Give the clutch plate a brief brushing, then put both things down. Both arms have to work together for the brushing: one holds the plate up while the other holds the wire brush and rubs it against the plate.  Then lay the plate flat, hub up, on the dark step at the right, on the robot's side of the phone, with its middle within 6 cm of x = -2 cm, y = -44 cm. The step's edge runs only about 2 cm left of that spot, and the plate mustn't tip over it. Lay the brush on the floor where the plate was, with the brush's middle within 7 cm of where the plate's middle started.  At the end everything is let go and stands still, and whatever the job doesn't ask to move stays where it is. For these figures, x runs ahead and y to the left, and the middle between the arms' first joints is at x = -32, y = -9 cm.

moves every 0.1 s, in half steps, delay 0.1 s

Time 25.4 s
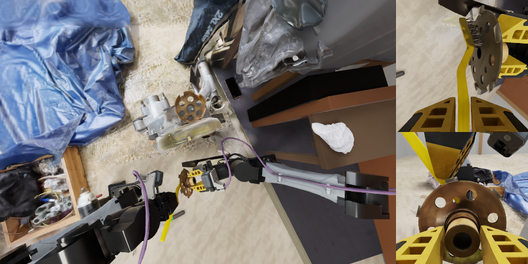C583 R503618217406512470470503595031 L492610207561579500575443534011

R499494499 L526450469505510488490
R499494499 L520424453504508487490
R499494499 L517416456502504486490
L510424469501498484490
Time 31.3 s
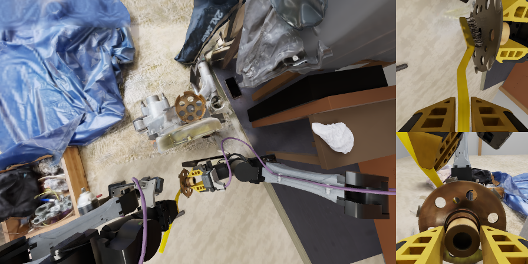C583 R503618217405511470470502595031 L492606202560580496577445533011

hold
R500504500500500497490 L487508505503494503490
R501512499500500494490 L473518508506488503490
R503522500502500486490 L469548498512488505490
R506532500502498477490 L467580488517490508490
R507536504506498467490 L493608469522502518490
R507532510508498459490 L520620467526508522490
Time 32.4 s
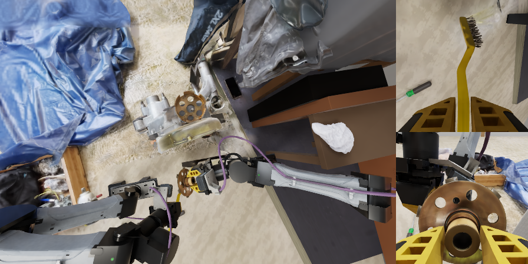C583 R503617218410530469468501595031 L493634192544590505589456513011

R545560531511504423490 L543630513542498514490
R552558535513506422490 L536630523544494508490
R564560543517508415490 L524626542547490503490
R577568547518510407490 L516624553548488501490
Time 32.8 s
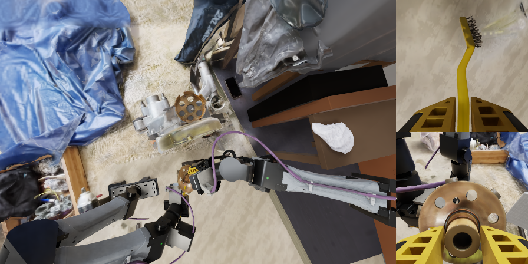C583 R504615221420553472469503595031 L498657192531593522595468503011

R602566554521514404490 L505614573550486500490
R625560559522514403490 L497604585548486498490
R656546564524516410490 L492592602547486500490
R676534566524516416490 L487586616547484503490
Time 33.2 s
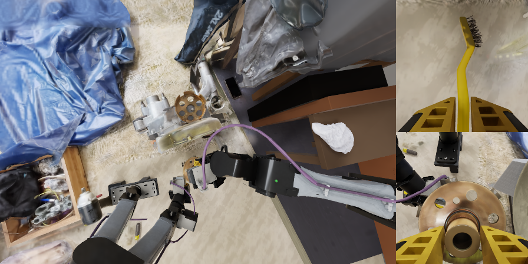C583 R511616229439577483474501597031 L499678200525587542596471502011

R696526565523518426490 L487578625546490510490
R706510564522518436490 L487574625543494515490
R710506568521522443490 L492564623536500517490
R709510569518528443490 L499558622530506517490
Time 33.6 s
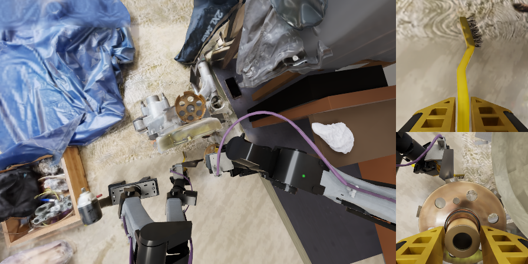C583 R532615241457590499485494599031 L496693218516580558597475508011

R708528573509542440490 L494544609522504512490
R706542575501554441490 L485536598515502511490
R694566577491572448490 L480528574512500508490
R678588570483584454490 L479526557510500510490
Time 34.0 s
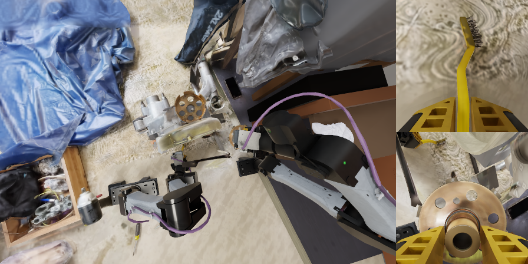C583 R557615260472594521514483598031 L495701236511575565597477511011

R642622556480588468490 L481526535506502511490
R605640554484588482490 L484524523505502513490
R571660547490590493490 L484518515505504513490
R551664545496594504490 L481516509503504511490
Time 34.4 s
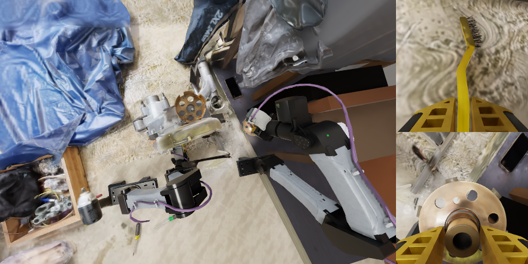C583 R577631272492597525553483583031 L496703243511572568596475511011

R534658540500590508490 L477514504502504513490
R525652537505586510490 L479512499502504513490
R520642535505578510490 L479512499502504513528
R520636532505572510490 L479514497502504513528
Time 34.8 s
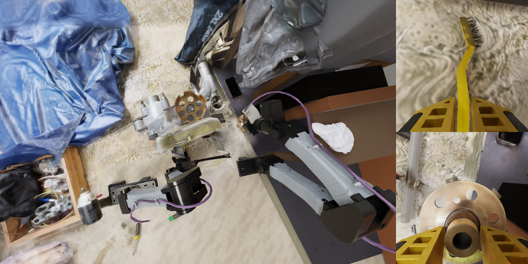C583 R579656279495596527581488557031 L497703244513571569596473510013

R524630530500566508490 L473514497502502515521
R529630530496564507490 L467514494501500517500
R538624533490560505490 L460498487499496518500
R542620534486556503490 L453482480499494518500
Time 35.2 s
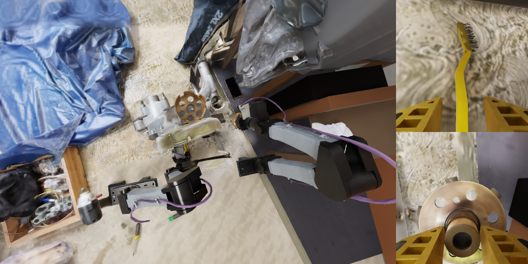C583 R579676285496596528594494532031 L498703245514570570596472509037

R541590552490546502490 L455466461501492517500
R535566574497538503490 L464452442503492514500
R532542565499530501490 L479456429503498514500
R530538541492524500490 L483466427503500517500
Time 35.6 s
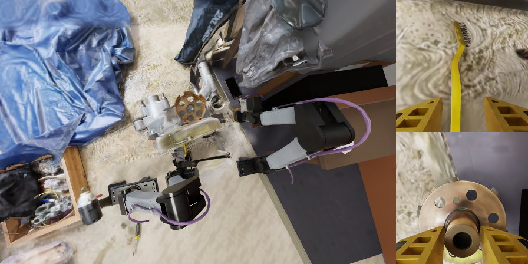C583 R583689299498595530599497513031 L500697239516570569595470508037

R527532517490522502490 L468480449504498520500
R523528508493522504490 L458490469505496521500
R521528487489520503490 L456496492506494520500
R517530473485516502490 L462496503508494518500
